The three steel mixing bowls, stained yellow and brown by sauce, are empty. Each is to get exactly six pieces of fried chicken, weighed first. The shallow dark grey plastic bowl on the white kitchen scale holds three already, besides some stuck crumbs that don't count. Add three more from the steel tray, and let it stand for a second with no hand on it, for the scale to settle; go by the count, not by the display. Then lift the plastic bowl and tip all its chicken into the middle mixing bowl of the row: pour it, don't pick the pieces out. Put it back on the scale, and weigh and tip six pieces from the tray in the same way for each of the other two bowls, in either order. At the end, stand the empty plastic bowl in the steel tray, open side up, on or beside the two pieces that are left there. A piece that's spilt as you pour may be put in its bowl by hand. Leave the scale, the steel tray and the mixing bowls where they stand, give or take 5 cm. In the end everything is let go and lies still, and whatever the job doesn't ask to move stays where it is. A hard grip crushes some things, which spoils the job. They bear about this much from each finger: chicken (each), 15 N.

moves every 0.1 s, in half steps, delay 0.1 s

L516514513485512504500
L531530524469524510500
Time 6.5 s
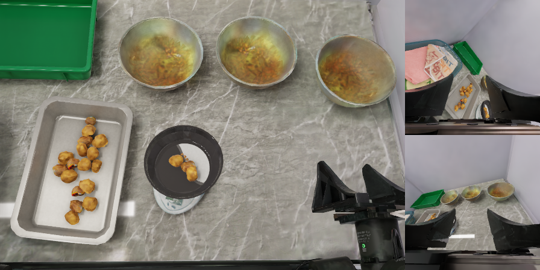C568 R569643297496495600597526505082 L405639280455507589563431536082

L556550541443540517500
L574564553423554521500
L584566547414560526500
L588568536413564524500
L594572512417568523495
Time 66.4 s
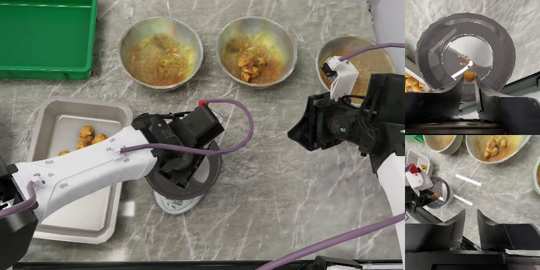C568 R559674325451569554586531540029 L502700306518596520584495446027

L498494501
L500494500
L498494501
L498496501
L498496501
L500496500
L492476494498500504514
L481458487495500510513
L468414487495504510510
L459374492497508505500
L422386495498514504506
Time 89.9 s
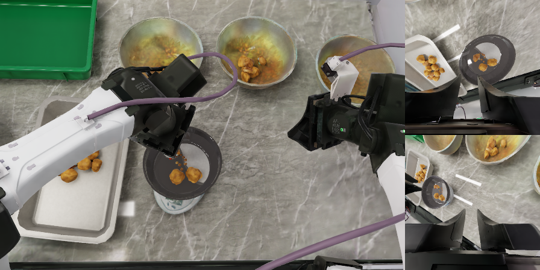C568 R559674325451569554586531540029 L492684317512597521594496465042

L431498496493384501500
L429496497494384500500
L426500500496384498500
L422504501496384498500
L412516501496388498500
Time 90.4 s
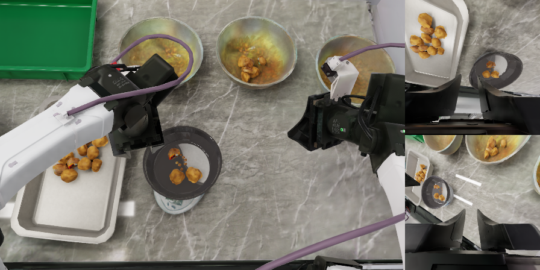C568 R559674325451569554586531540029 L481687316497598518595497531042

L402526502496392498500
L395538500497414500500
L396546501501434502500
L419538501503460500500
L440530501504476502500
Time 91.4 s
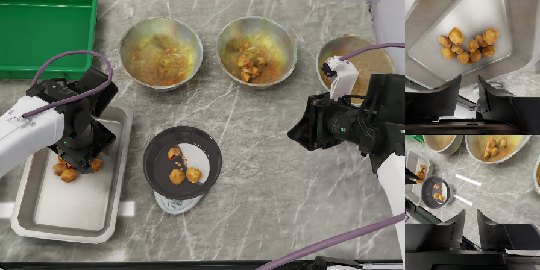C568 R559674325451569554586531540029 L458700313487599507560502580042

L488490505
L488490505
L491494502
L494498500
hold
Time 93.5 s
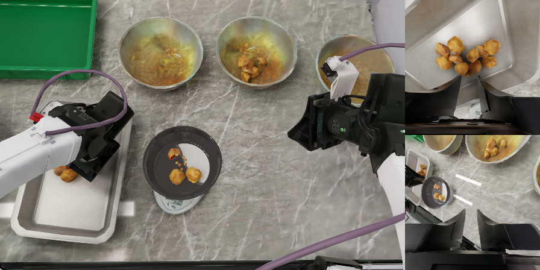C568 R559674325451569554586531540029 L456708315471593521555498583042

L500526494494502505495
L500524494495502504495
L500522494495502504495
L500522494495502504495
L499522493494502505495
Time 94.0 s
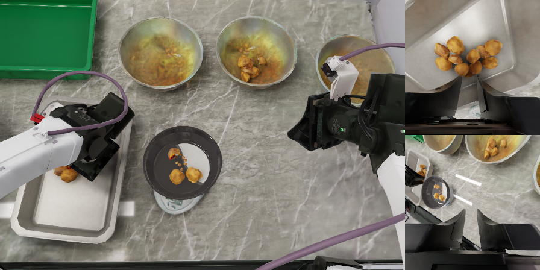C568 R559674325451569554586531540029 L456709315471593521555499583035

L499520493495502504495
L500512494497502503495
L499512496497502503495
L499512496497502503495
L499512496497502503495
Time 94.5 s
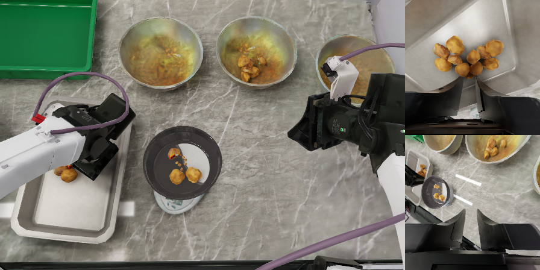C568 R559674325451569554586531540029 L456710315470593520555500583029

L499512496497502503495
L500512494497502503495
L500512494496502501508
L499512496
L494498490494500502500
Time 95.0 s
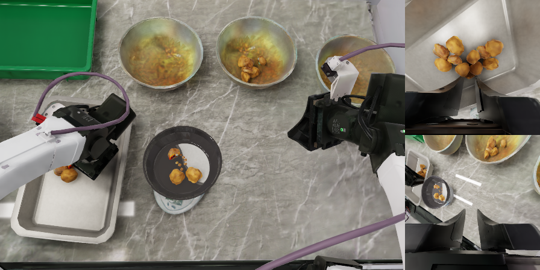C568 R559674325451569554586531540029 L456710315470593521556500583027

L491486484491502505500
L493464482491502505500
L494442484493502504500
L500424494496502501500
L510410512505500496500
L512422514508500494500
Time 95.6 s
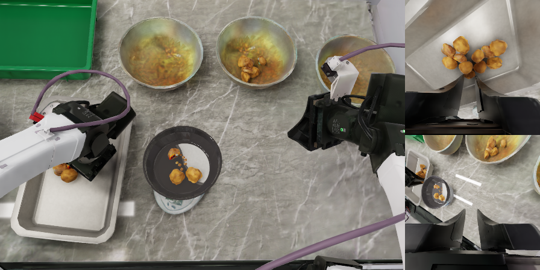C568 R559674325451569554586531540029 L455706314467593517556505583027

L508440506506502495500
L504458499
L504466499
L505466503505500496500
L507466505506500495500
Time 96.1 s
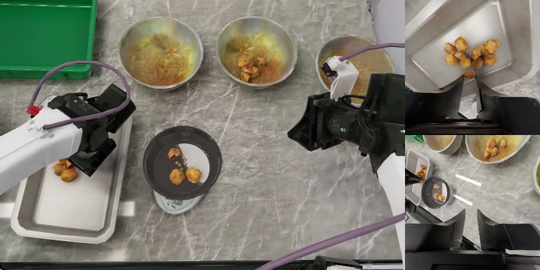C568 R559674325451569554586531540029 L455702314467593517556504583027

L508468506506500495500
L507476505505500496500
L504488502
hold
L500506497
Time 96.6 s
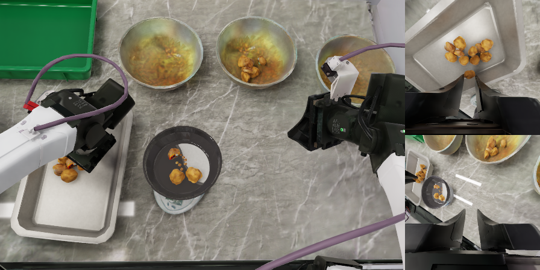C568 R559674325451569554586531540029 L456698315469593520556501583027

L500506500
L500506500
L500506500
L500504500
L500504500
L500504500
L500504500
L500504500
L512486492496504501500
L524468485491508502500
L568438490490534501500
L605418497490556498500
L626426500490584498500
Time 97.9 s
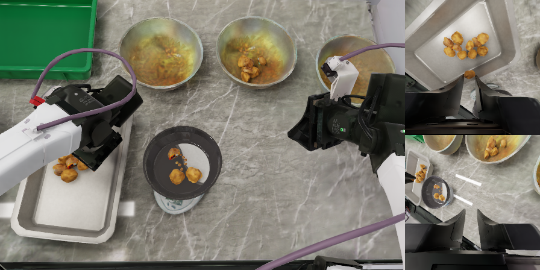C568 R559674325451569554586531540029 L465690316473593523564499577027

L626444498489602496500
L609468492487612500500
L600480494487616500500
L595488498490616498500
L598492501493618495500
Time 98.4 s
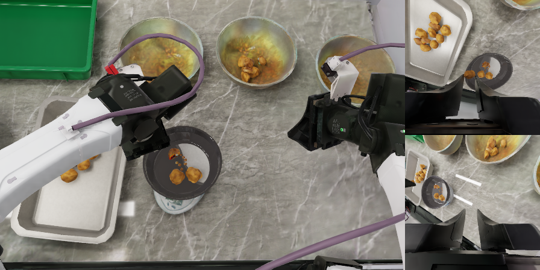C568 R559674325451569554586531540029 L488681315493595529596499526027

L604506508498612491500
L614516511500608487500
L605546513501588489500
L594568515502568487500
L566578512504544492500
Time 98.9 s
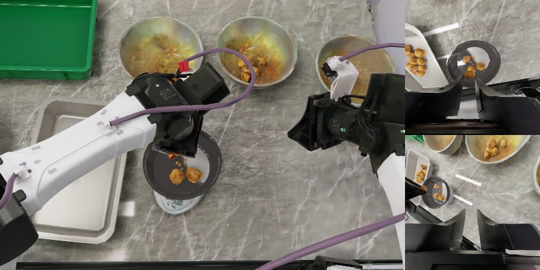C568 R559674325451569554586531540029 L503685315511596524597495476027

L546576511504526492500
L524566503502514496500
L513556500499510498500
L511536501499508498500
L513524502500508497500
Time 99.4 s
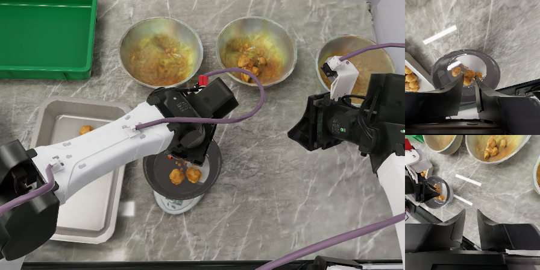C568 R559674325451569554586531540029 L508696316514596523593494465027

L511518501500508497500
L508516501500506497500
L507516499500506500500
L506516498500506500500
L506514498500506500500
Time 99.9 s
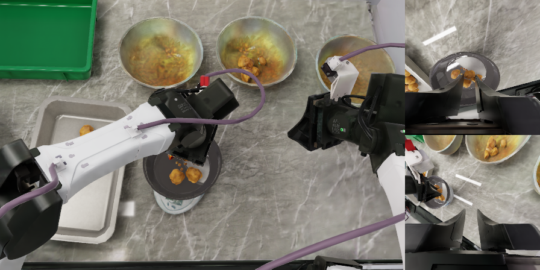C568 R559674325451569554586531540029 L508697316515596523593494464027

L503512497
L503506500
hold
hold
hold
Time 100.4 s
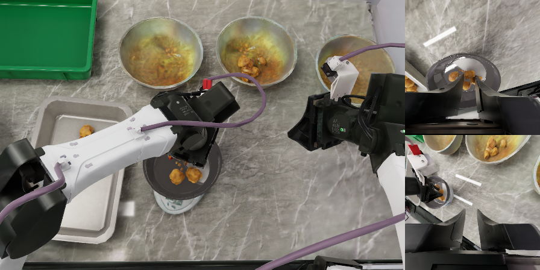C568 R559674325451569554586531540029 L509699316516596523592494462027

hold
L488478495497500503514
L477458488494498505513
L454416489497492505510
L438376492500484503500
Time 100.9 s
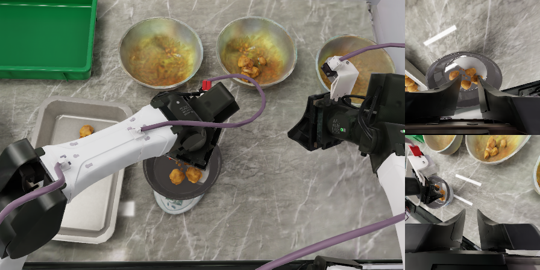C568 R559674325451569554586531540029 L507699314513597520592496461040

L402376496506466498500
L369386501510450494500
L337426497510438497500
L321468490505434503500
L324500487504436507500
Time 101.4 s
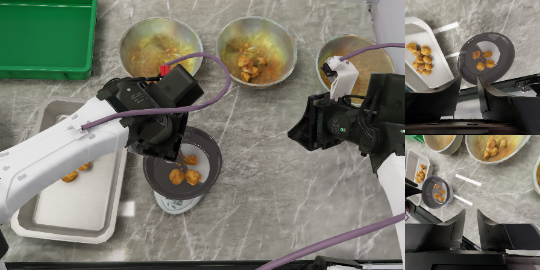C568 R559674325451569554586531540029 L489684313510597524598495479040

L332512491504440507500
L343520497508448504500
L349528502511456501500
L371538502513468500500
L391544501511480501500
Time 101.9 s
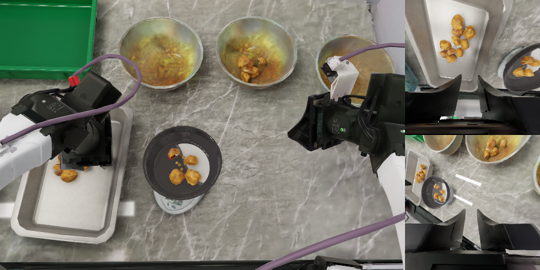C568 R559674325451569554586531540029 L454692308497598521599500515040

L423534502510490502500
L444526503507494502500
L468506506508496501500
L482496507508498501500
L491488508508498501500
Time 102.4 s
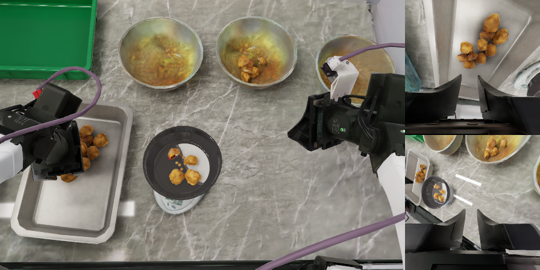C568 R559674325451569554586531540029 L444699307495598521598501520040

L492486506508498501500
L493488504506498500500
L491488502506498500500
L491490502
L491494502
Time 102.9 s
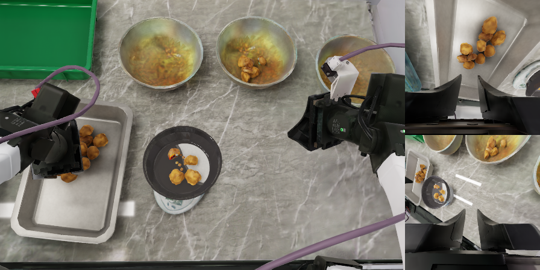C568 R559674325451569554586531540029 L444698308496597524598500519040

L493500501
L496502498
L497502497
L497502497
hold
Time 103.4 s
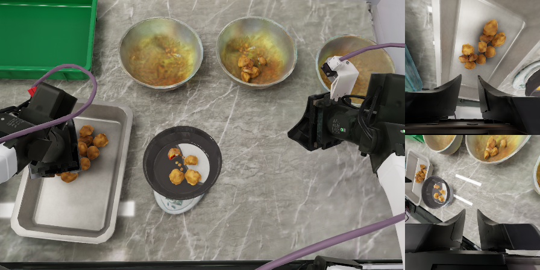C568 R559674325451569554586531540029 L443698308495597525598500520040

hold
L501514504502500499500
L502528512504500499500
L503542513
L504548515
L506548513
L505546512502500499500
L505536512
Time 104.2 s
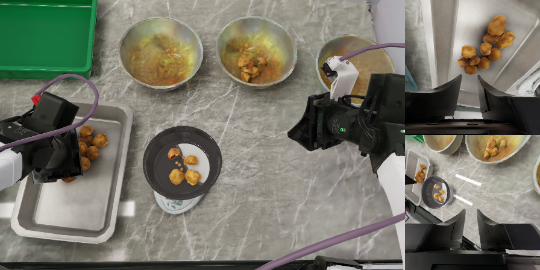C568 R559674325451569554586531540029 L443706307494597525598500520040

L505530512
L505526509
L504524507
L504522507
L504520507
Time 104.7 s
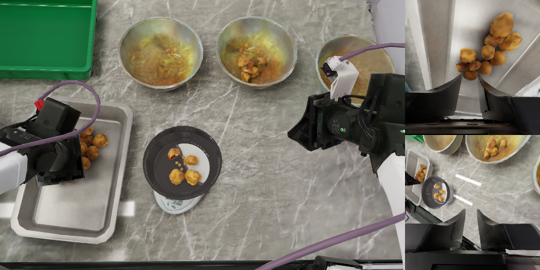C568 R559674325451569554586531540029 L443710307495597526598500520040

L502518506498500501500
L503516503
L503514503497500500495
L503514503497500500495
L503514503497500500495
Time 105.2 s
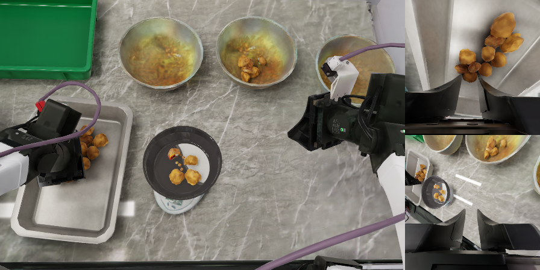C568 R559674325451569554586531540029 L443711308495596526598500520038

L501514502496500501495
L501514502497500500495
L501514502496500501495
L501514502496500501495
L500514500496500501495
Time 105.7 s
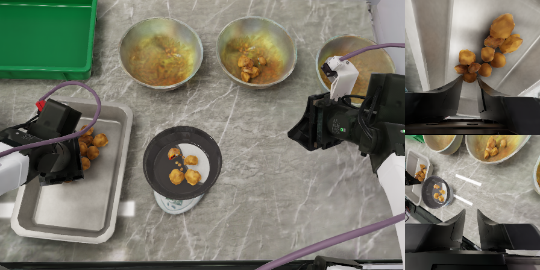C568 R559674325451569554586531540029 L443711308495596526598500520032

L500514500496500501495
L500514500496500501508
L500514500
L500514500
L498502494494498502500
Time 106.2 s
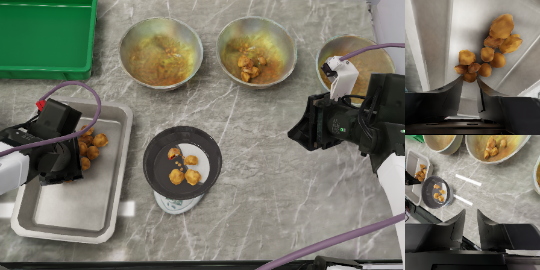C568 R559674325451569554586531540029 L443711308495596526598499520030

L496488485490498503500
L496468485490498503500
L496446485490498503500
L500428500497498500500
L507414518507498496500
L507430518509498495500
L506452510506500498500
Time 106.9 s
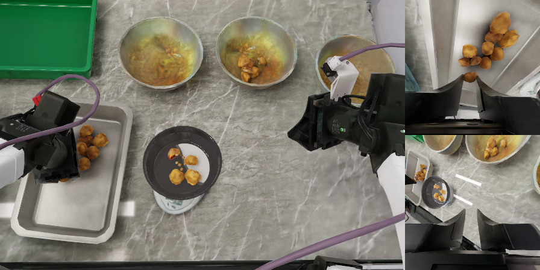C568 R559674325451569554586531540029 L443702308494597524598501520030

L503472503
L504480502
L505480506
L506478510
L506480510
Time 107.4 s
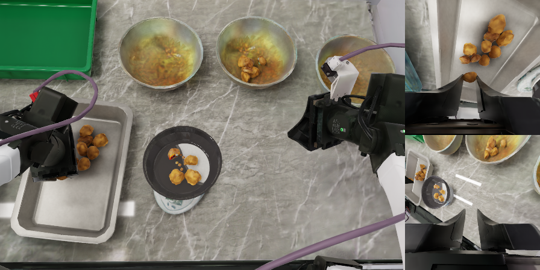C568 R559674325451569554586531540029 L442701307493597523598502520030

L506486508
L503492503
hold
hold
hold
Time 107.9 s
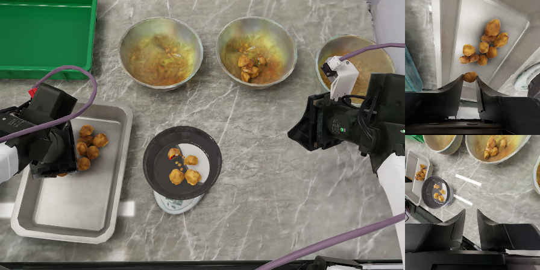C568 R559674325451569554586531540029 L443699308494597524598501520030

hold
L515482496497498500500
L526466491494498502500
L564438501496510501500
L596424505496522501500
L627432513494542500500
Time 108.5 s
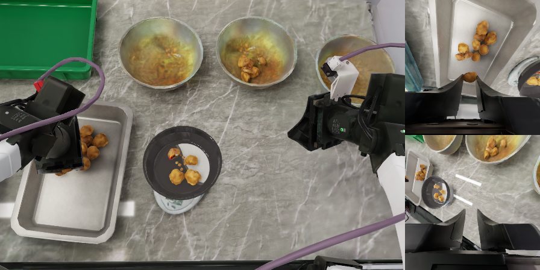C568 R559674325451569554586531540029 L449691309496596527599499516030

L639450516493556501500
L646478515491570502500
L655492515491582502500
L655512518494584500500
L653524522496582498500
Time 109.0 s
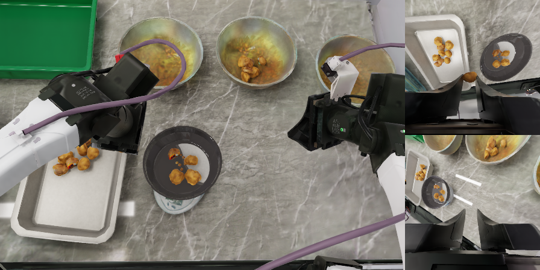C568 R559674325451569554586531540029 L482678316511595528596497473030

L623556519497564497500
L602578518497548497500
L564592511497530497500
L545590509497518497500
L528576505497510497500
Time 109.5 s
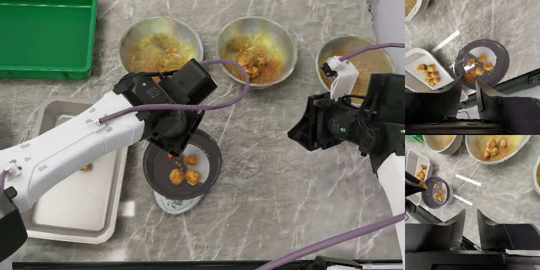C568 R559674325451569554586531540029 L499687318518596524586497449030

L515570496496508501500
L508560494494506502500
L505550493493506504500
L505542493494506502500
L504538492494504502500
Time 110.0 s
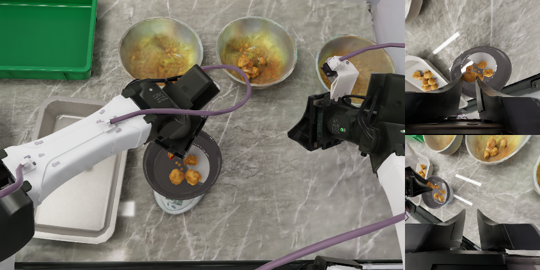C568 R559674325451569554586531540029 L500692319519595524585497447030

L504538492494504502500
L504538492494504502500
L502534490494504502500
L502524493494504502500
L502510496
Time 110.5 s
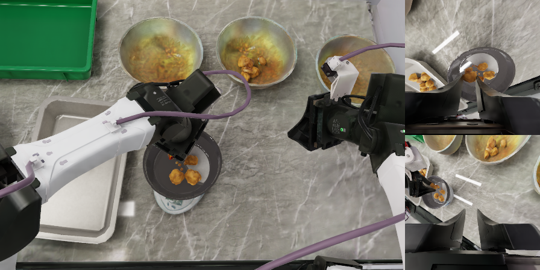C568 R559674325451569554586531540029 L501696318517596521584497446030

hold
L501494502
L501494502
L501494502
L498496501
L498496501
L498496501
L500496500
L500496500
L500496500
L490472495497500503514
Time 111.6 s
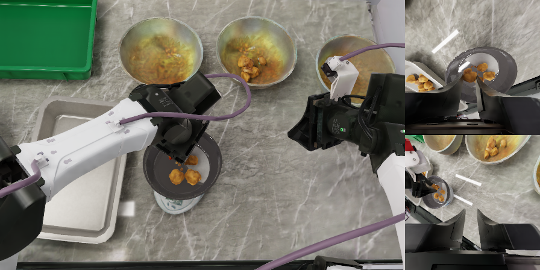C568 R559674325451569554586531540029 L501697318518596521584496446030

L482448489494502505513
L447414487495506507510
L417390489497510505500
L368416486497510505500
L333440492498510504500
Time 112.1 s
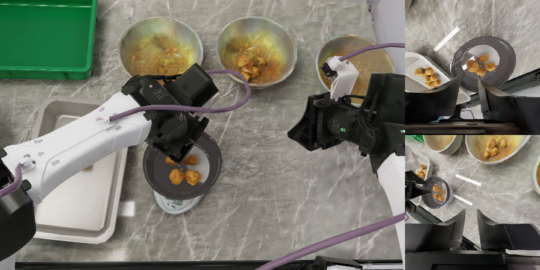C568 R559674325451569554586531540029 L494687317516597518582497443043

L312482486496510508495
L310514477492514515495
L323538480492514512500
L330550482495514510500
L351560485498510504500
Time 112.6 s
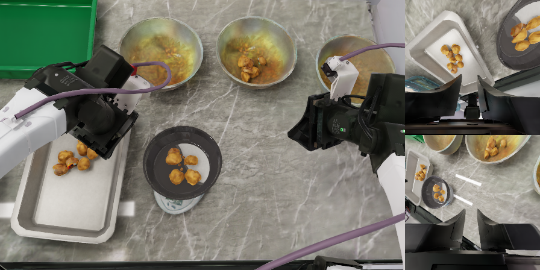C568 R559674325451569554586531540029 L457688314510599513581499442038

L374564491501508502500
L415554493502506499500
L443546491500504500500
L473524496
L490508498
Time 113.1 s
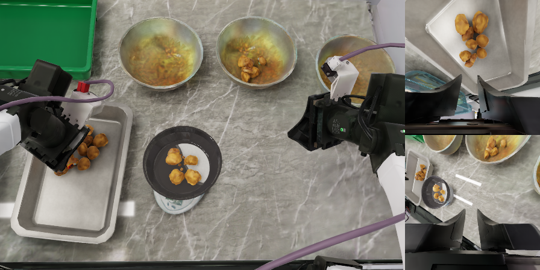C568 R559674325451569554586531540029 L439698312508599510581500442038

hold
hold
L496498495
L496500493
L498500494
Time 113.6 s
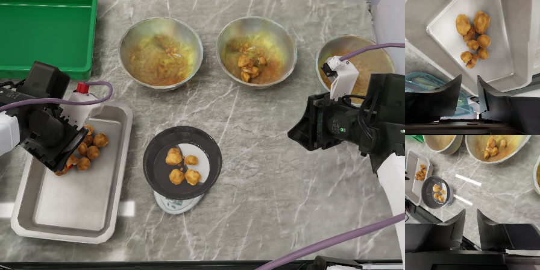C568 R559674325451569554586531540029 L439698312508599512580500441038

L496500495
hold
hold
hold
hold
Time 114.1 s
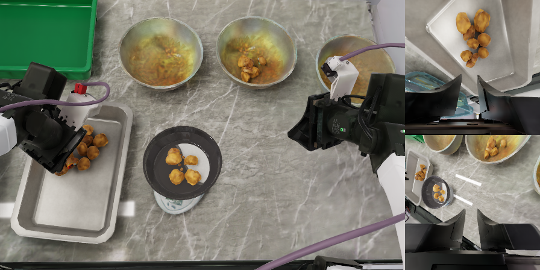C568 R559674325451569554586531540029 L439698312509599512581500441038

hold
L501514504502506499500
L502528509505512496500
L502544509503510497500
L502550509504508499500
L502548509
L504548507500502500500
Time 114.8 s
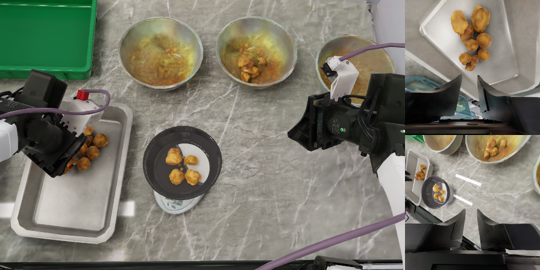C568 R559674325451569554586531540029 L438704311511598513578500437038

L502544506
L502538506
L503532503
L501528502
L501526502
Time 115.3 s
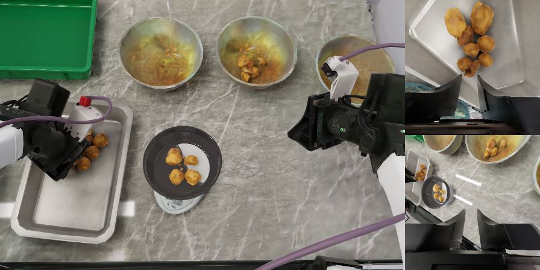C568 R559674325451569554586531540029 L438709311511598514578500437038

L501526502
L500524500494500502500
L502522499494500502500
L500520497494500502495
L500516497496500501495
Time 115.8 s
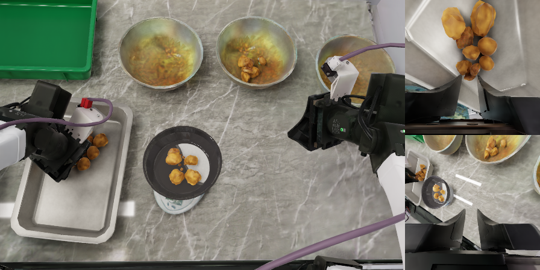C568 R559674325451569554586531540029 L438711311511598513578500437038

L499514498496500501495
L499514498497500503495
L499514498497500503495
L499514498495500504495
L497514500495500504495
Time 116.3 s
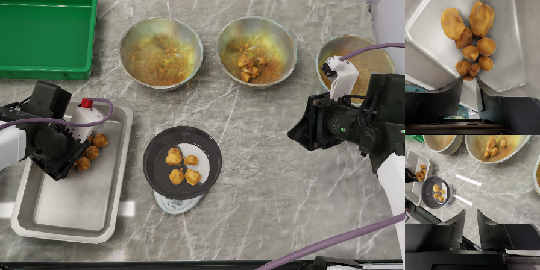C568 R559674325451569554586531540029 L439711311512598513578499437030

L497514500495500504495
L499514498495500504495
L496514498495500504495
L496514498495500504495
L496502493493500504508
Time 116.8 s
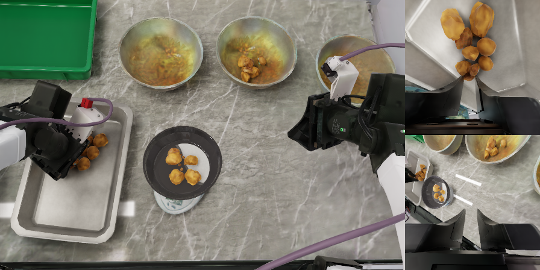C568 R559674325451569554586531540029 L439711311512598513578499437027

L493488485490500503500
L493466485488500505500
L494446484488500505500
L498426501497500503500
L503416516506500500500
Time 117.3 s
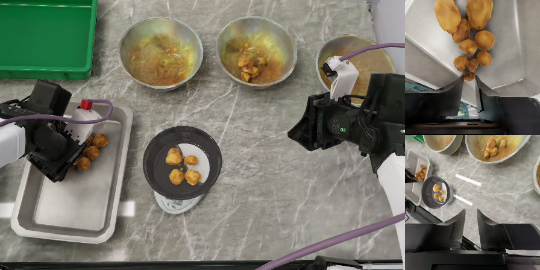C568 R559674325451569554586531540029 L438708309510599508578497437027

L502430514507500499500
L501450507
L498470501
L500478500
L500478503
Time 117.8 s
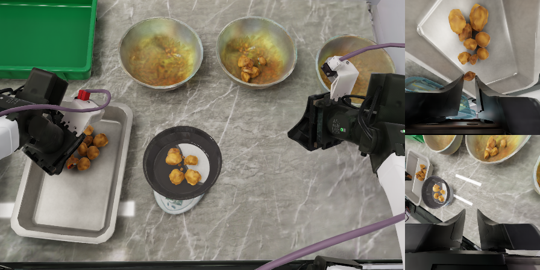C568 R559674325451569554586531540029 L438702311511599510578498437027

L500478506
L501478507
L501482507
L501488504
hold
